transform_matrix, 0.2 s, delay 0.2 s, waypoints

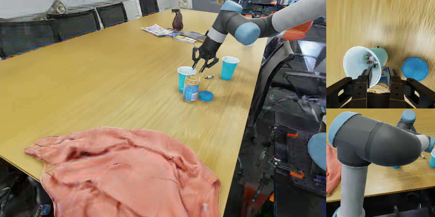R 627 -121 142, 31 11 -94, -89 -32 -33, 28. Camera 253 687 536, 46 -66 -60, -80 -60 4
matrix: 0.337 -0.889 0.311 0.627 -0.941 -0.319 0.108 -0.121 0.003 -0.329 -0.944 0.142; gripper: 0.028

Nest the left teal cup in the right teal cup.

matrix: 0.344 -0.888 0.306 0.635 -0.939 -0.325 0.111 -0.117 0.001 -0.326 -0.945 0.115; gripper: 0.027
